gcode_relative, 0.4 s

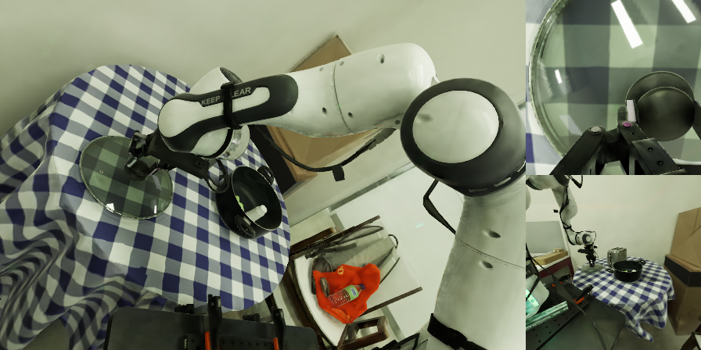R 540 250 56, 0 0 -100, 2 100 0, 48. Camera 18 512 612, 62 -64 -46, -15 -67 73

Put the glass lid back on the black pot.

G91 G1 X-5.5 Y-12.7 Z71.3 A0.0 B0.0 C0.0 S7.6
